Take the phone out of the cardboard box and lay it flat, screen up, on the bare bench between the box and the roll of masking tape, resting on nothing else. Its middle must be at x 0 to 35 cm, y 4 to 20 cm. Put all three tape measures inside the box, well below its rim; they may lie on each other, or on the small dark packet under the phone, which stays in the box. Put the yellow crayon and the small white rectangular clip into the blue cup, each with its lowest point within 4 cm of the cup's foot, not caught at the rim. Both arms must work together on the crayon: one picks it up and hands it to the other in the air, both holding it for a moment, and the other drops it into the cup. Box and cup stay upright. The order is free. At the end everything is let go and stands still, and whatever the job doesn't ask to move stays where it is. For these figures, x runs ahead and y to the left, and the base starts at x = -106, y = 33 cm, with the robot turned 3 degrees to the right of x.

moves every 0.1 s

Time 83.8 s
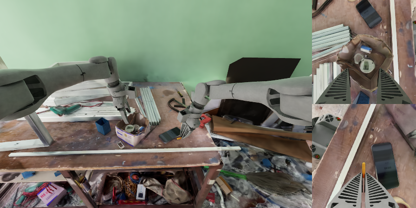C532 R540650389477597500463491593006e592547311 L457624404513598516501516401082e415523314 E500533

R479469488496519515495e534493484
R483465485496519514495e535493481
R487462483496518512495e535492479
R492462480495516510495e532493478
R496464478495514508495e528493479
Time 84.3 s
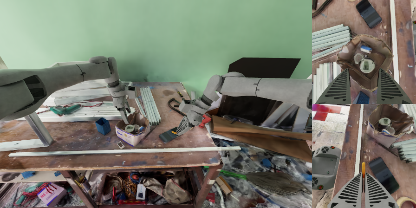C532 R529631381456590502494495600006e606543304 L455625405513598516502516401082e413523315 E500533

R500469478496512506495e525494479
R502475480497509504495e520495481
R503481484497507503495e515496486
R502489490498504502495e509497491
R501495498e504499496
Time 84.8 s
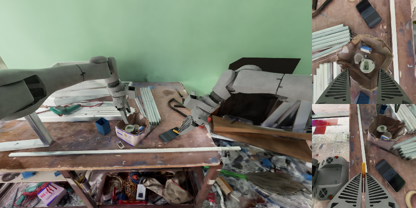C532 R530622372451587502506501600006e614541297 L455625405513598516502516401082e413523315 E500533

R500498502
R500499502
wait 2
L518503494499501496500e499505500
L562507476496504485500e496517498
L607505453493507472500e491532495
